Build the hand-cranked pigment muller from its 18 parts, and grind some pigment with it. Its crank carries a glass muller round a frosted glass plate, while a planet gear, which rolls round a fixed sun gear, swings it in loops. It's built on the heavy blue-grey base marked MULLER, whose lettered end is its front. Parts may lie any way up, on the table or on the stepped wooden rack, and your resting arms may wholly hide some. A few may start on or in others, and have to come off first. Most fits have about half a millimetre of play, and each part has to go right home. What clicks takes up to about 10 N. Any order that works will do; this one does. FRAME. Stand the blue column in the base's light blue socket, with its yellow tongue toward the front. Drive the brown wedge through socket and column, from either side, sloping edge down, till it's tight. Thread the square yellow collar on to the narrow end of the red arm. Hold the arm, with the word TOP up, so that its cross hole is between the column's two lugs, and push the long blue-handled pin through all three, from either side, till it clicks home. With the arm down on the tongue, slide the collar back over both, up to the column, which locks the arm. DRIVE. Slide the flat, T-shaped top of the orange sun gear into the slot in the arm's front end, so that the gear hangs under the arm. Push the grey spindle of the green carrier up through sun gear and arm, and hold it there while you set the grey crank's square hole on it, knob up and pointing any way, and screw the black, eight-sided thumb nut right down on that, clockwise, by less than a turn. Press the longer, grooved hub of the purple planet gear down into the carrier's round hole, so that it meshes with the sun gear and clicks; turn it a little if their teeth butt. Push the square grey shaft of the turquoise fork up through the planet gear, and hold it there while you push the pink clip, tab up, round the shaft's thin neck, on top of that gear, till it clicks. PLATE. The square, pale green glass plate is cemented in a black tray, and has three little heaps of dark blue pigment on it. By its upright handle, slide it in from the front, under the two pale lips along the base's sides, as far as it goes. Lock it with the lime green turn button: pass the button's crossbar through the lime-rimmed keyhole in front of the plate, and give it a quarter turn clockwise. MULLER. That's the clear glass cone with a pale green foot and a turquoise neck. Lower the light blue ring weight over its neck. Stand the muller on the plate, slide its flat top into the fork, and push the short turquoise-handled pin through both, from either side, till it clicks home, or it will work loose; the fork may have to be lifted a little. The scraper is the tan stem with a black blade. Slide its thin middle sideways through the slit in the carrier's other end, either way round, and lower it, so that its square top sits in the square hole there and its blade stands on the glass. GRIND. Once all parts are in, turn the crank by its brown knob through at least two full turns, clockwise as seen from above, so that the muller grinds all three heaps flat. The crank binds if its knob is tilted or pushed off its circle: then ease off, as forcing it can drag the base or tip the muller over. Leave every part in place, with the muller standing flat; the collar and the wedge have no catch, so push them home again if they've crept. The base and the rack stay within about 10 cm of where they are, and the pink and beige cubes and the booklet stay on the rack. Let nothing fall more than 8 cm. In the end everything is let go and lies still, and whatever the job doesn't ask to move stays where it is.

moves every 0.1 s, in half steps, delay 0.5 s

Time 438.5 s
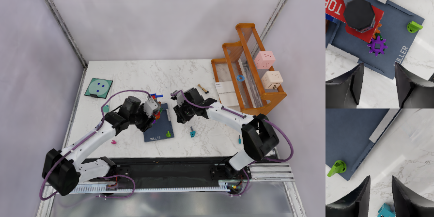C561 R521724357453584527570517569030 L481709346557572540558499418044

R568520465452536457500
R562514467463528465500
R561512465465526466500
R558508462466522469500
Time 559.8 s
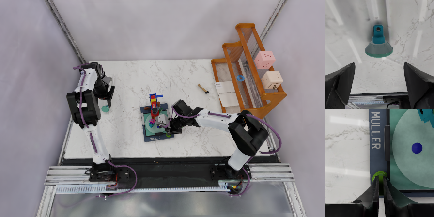C561 R503732337432572488484501599005 L411727383500600497599499489071

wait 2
R502504497499508497495
R506510495497518493495
R509512497497520493495
R508512498497534493495
R510512500498546492495
R509512501500556490495
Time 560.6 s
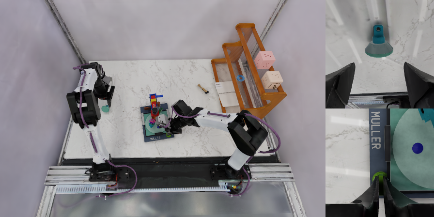C561 R503732337431572488484501599005 L411727383500600497599499489071

R509514501498562489495
R510514502497566491495
R510514502496568492495
R512514504496570492495
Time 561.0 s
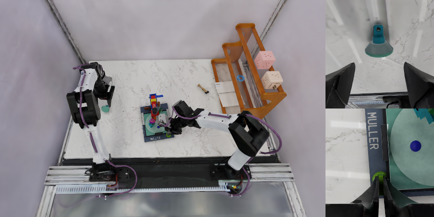C561 R503732338430571494494502600005 L411727383500600497599499489071

R512514504496572492495
R514514505496572495495
R514514505496572495495
R514514505498572496495
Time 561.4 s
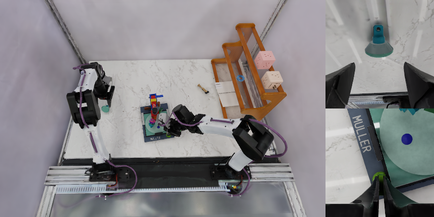C561 R503732338432572513519501598005 L411727383500600497599499489071

R514514505498572496495
R515512506497572498495
R515512506497572498495
R515512506497572498495
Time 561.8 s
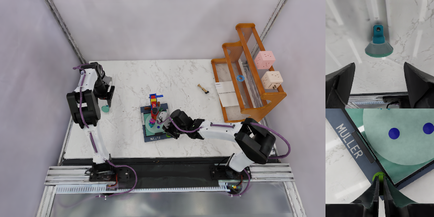C561 R503732339439573531546500589005 L411727383500600497599499489071

R515512506497572498495
R515510506497572498495
R515510506498572499495
R515510506498572499495
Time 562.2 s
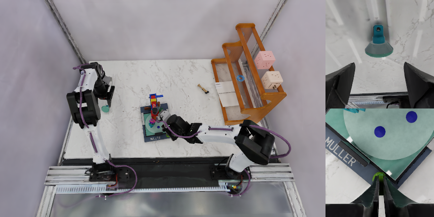C561 R503732340450572548569500572005 L411727383500600497599499489071

R515510506500572500495
R515508503499564502495
R515508503501558503495
R512508504501542503495
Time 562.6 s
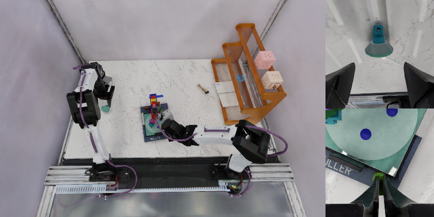C561 R504732341469573561588499547005 L411727383500600497599499489071

R510508502502530501495
R509508501502520501495
R509508501502514501495
R507508500501510498495
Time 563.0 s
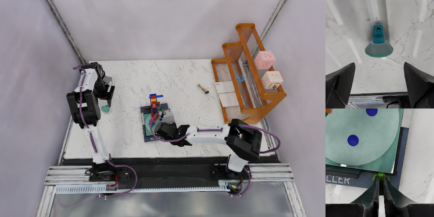C561 R505732341484574566597498526005 L411727383500600497599499489071

R507508500501510498495
R507508500501510498495
R507508500501510498495
R503500502503504499495
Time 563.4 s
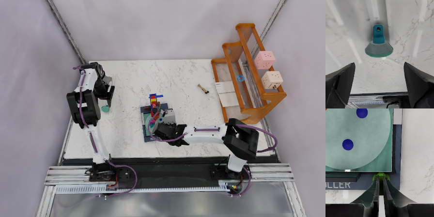C561 R505732342488573567598500518005 L411727383500600497599499489071

R498492503503500499495
R498492503503500499514
R498492503503500499514
R499492504504502501513
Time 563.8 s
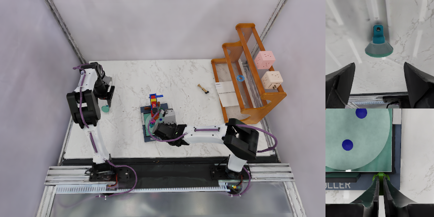C561 R505732342488573567598500517005 L411727383500600497599499489071

R504486508508504498500
R506484512508504498500
R509484511509504497500
R509484511509504497500
R509484511509504497500
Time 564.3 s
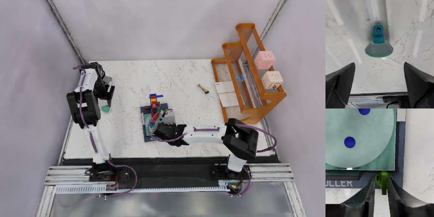C561 R504733341486575565598502519018 L411727383500600497599499489071

R508484510508504498500
R507486507507504497500
R505488503
R502490501
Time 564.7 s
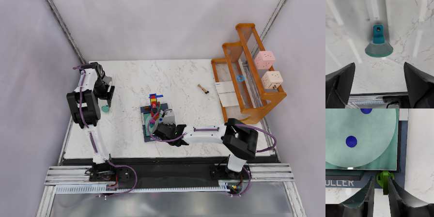C561 R504733341486575565598502519018 L411727383500600497599499489071

R498490499
R496492499
R494492501
R493494500
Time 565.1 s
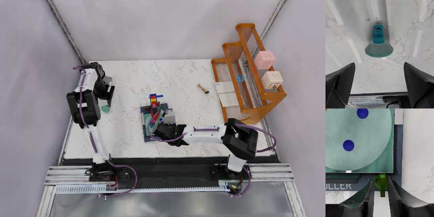C561 R505732342489573567599499517018 L411727383500600497599499489071

R494496501
R496498499
hold
hold
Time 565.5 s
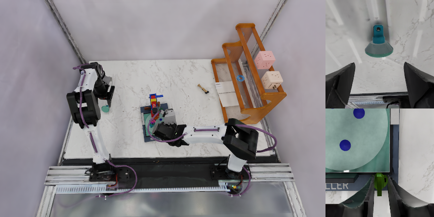C561 R506732342489573568599498517018 L411727383500600497599499489071

hold
L498500499499496494500
L498502499498494492500
L496504499499490484500
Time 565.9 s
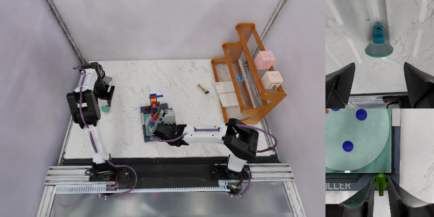C561 R505731342489573568599499517018 L411727383500600497599499489071

L498506503499486477500
L502510504498482467500
L504514505496480461500
L510526502492480458500
L514530500492482458500
L522534500492486465500
L528530502495490472500
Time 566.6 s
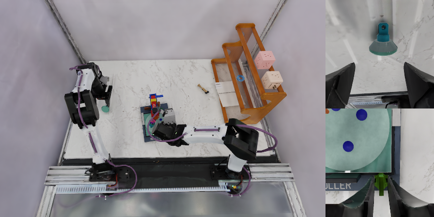C561 R505731342489573568599499517018 L408726383506600499600494495071

L527528507498492479500
L525524505498494482500
L522530503497494486500
L520536502496496488500
